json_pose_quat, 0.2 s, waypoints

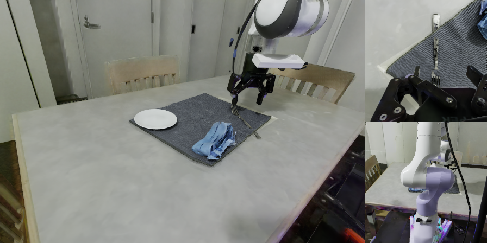R 498 -37 71, -1 0 -100, 46 89 0, 88. Camera 186 518 314, 66 -58 -48, -63 -77 7
{"arm": {"position": [0.498, -0.037, 0.071], "rotation": [0.003, -0.238, -0.971, 0.001], "gripper": 0.088}}

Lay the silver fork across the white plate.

{"arm": {"position": [0.500, -0.045, 0.069], "rotation": [0.002, -0.236, -0.972, 0.000]}}
